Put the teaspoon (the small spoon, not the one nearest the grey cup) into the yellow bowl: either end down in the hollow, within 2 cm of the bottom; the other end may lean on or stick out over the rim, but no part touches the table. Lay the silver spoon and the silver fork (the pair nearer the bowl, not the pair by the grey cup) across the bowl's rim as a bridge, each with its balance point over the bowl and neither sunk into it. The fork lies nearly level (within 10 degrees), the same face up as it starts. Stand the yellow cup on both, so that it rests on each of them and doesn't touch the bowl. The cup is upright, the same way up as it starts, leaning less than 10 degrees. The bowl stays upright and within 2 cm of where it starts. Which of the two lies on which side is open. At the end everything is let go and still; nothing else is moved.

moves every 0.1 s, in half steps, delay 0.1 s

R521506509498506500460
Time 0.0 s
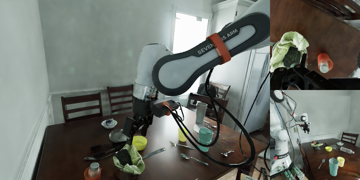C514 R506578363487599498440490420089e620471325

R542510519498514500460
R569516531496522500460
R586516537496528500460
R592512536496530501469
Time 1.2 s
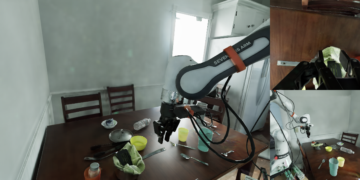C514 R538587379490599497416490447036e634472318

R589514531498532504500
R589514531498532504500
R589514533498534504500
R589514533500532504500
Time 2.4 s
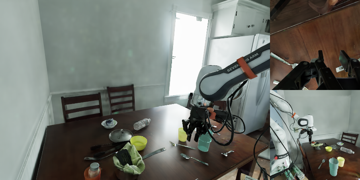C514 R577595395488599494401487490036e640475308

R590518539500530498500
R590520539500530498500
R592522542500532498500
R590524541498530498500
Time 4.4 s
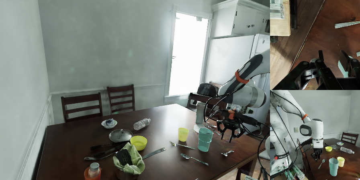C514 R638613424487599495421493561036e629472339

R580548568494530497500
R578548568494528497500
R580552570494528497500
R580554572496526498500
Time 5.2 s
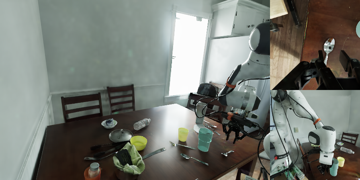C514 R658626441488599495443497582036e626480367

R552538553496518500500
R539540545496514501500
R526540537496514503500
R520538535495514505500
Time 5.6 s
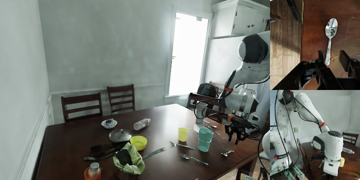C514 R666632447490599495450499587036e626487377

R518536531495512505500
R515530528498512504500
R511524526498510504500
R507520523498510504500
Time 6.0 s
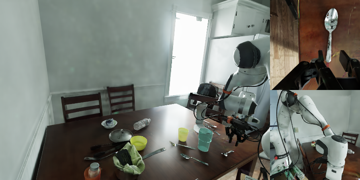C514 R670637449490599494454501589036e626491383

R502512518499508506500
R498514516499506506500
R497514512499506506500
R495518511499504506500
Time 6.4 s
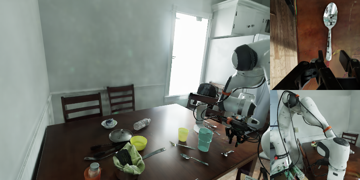C514 R671639451490599494456501590036e627493385

R495516509499504506500
R495510509
R495506509
R495502511
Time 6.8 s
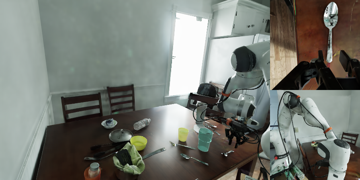C514 R671641451489599493456502590036e627494386

R495500511
R495500509
R497500508
R498500504
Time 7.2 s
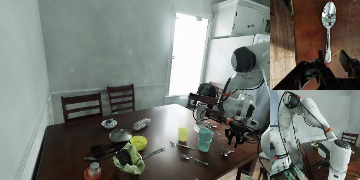C514 R670641452488599494457500590036e627494386

hold
hold
hold
hold
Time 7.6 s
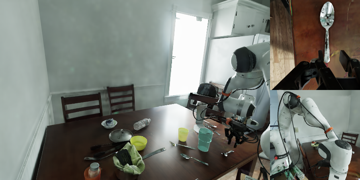C514 R670641452487599494458500591036e628495387

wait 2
R496518498500496500500
R491536495500494500500
R489552495
R493560495
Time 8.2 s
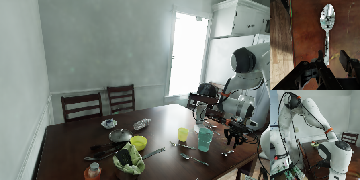C514 R668644451485599493456500590036e628496388

R500556500503496494500
R506548503503498494500
R509532505505498495500
R511520507505500495500
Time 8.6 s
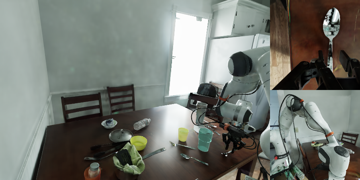C514 R666651450485599491455501589036e628500391

R511510509505500495500
R511504509505500495500
R509502507505500495500
R509502507505500495500
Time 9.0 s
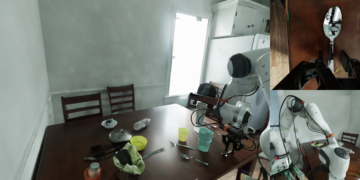C514 R667652450485599492455501589036e628501392

R509502505505500495500
R509502505
R508502503502500496464
R504502499500500498464
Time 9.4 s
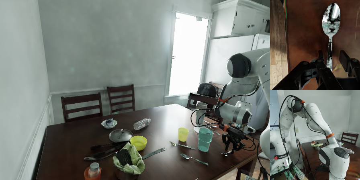C514 R668653451487599493455500589034e628501392

R500500496500500500467
R500500496500500500476
R500500498500500500486
R498500498500500500492
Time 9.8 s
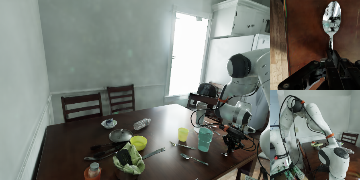C514 R668653451487599493455500589009e628500392

R498498498500500500492
R498498498500500500492
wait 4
R502450498
R504402500
R481366492504490499492
R451342476506480499492
R443374469504484500492
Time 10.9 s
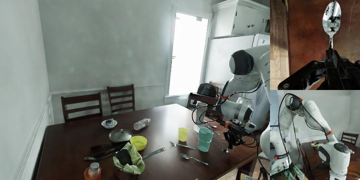C514 R669641454490599497450497587009e627494386

R415388451506478501492
R401400439506472499492
R387398433510464497492
R377392436515460496492
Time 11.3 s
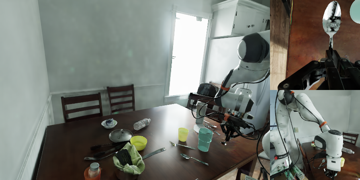C514 R656627449490599500438493578009e625483370

R384402443517464496492
R395414451516470498492
R407426456514474498492
R434446467510482497492
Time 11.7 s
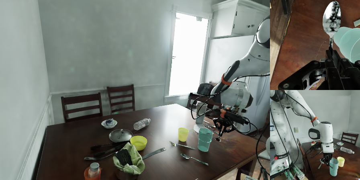C514 R639615444491599506424489564009e624475353

R432456477510482497492
R425462485512480498492
R415464489513476496492
R429470491510482497492
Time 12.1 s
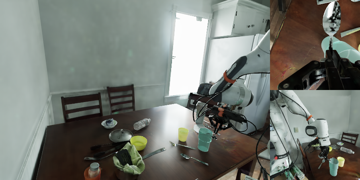C514 R628610441490599511416486553009e626472344

R424476495510482497492
R421480500510480497492
R413482505513476496492
R429486505509480495492
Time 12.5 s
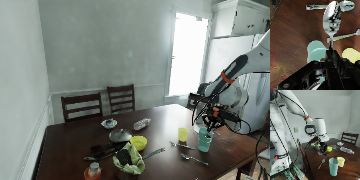C514 R616607441490598516411484542009e625472340

R426492509508480497492
R426498515510478497492
R415502520513476496492
R429506517508480497492
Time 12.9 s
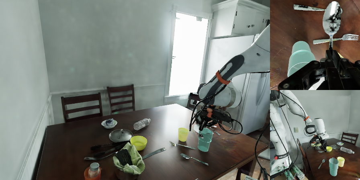C514 R604606443489597521406483530009e624472340

R427514521508480497492
R424518527508478497492
R415520532508476497492
R428518531506482497492
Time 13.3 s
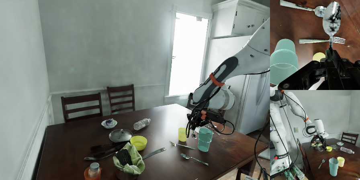C514 R593607444487596525403483518009e621472342

R423518537506480497492
R418518542508478497492
R408520545510476497492
R422518541506482497492
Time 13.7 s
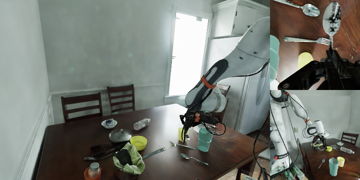C514 R582609447485595528402483507009e616473347

R418522540506480497492
R416522542508478497492
R406522545510476497492
R420520540508480497492
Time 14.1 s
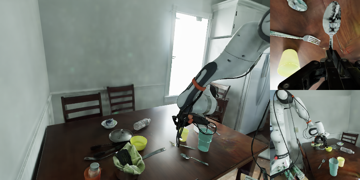C514 R571611450483594531401484495009e610475352

R416522540508480497492
R412522541508478497492
R402522544510476497492
R416520540508482497492
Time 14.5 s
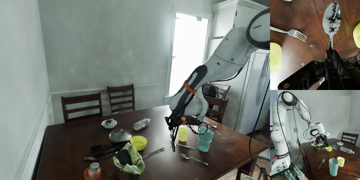C514 R560613453481592534402486483009e605478357

R414522540508480497492
R410524541508478497492
R402524544510474497492
R416522540508480497492
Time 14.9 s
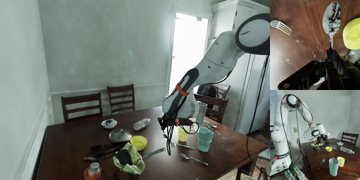C514 R548615456478591536405488472009e600482361

R414522542508478497492
R410524543511476495492
R400524544513474496492
R414522540510478497492
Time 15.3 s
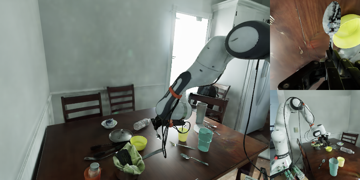C514 R537617459475589538408490462009e595486365

R410524539510478497492
R408526541511476495492
R404524542511474495492
R415522538511478495492
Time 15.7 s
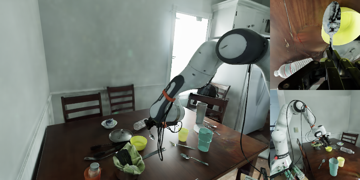C514 R525619462471587539413493452009e590490369

R421522536509480495492
R431522536509482495492
R437520534509482495492
R446518531508484497492
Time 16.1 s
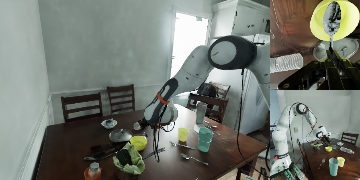C514 R516621465469586540417496444009e586494372

R452516528506486497492
R459514525504490497492
R463514524504490497492
R465512520504490497492
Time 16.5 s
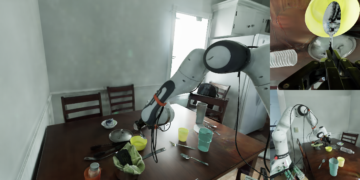C514 R511622467467585541420498440009e584497374

R467512518504490497492
R466512518504492497492
R470512516502492496492
R476512515502494496492
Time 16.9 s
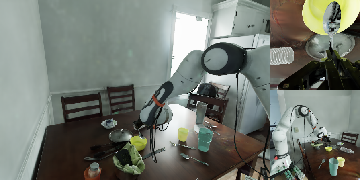C514 R508622468466585541421499438009e583499375

R482510514502496496492
R486510512
R488508513
R488508513
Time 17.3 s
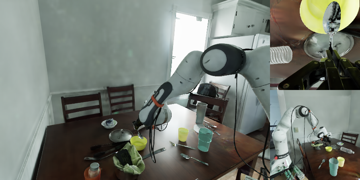C514 R507622468466585541422499437009e582500375

R493508511
R495508507
R498506504
hold
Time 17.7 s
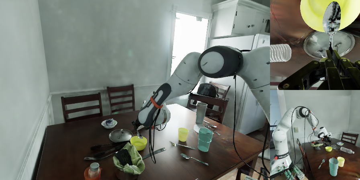C514 R506623470467584542423501436009e581501375

hold
R502498496
R502498496
R502498496
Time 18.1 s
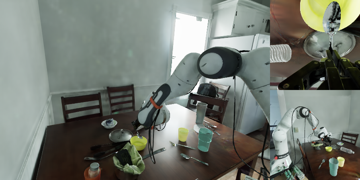C514 R506624470467585541423501437009e580501375

R502498496
R502496496
R502496496
R502496496
R500520496500500504492
R500542498
R500544498
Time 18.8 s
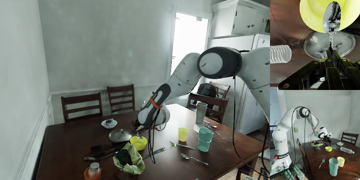C514 R506625469467585541422500437009e580502376

R500554500501500506492
R495554505505500507492
R491552507505500509492
R491544509505500507492
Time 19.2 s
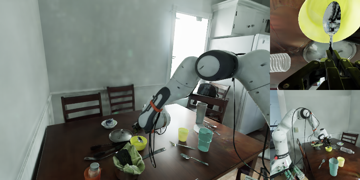C514 R507632468467586540422499437009e580505379

R489536511505498507492
R488530513505498507492
R488526513505500507492
R490524513505500507492
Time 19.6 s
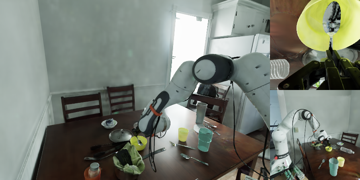C514 R507637468467586539422499437009e579508381

R490524513505500507492
R488522513505500507492
R491522511505500507492
R491516511505498507492
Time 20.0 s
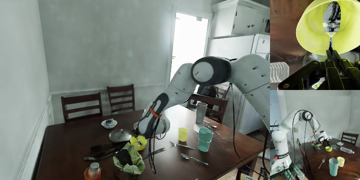C514 R507639468467586540422499437009e578510382

R491512511505498505492
R491508511505500505492
R491504511505500505492
R493504511505500505492
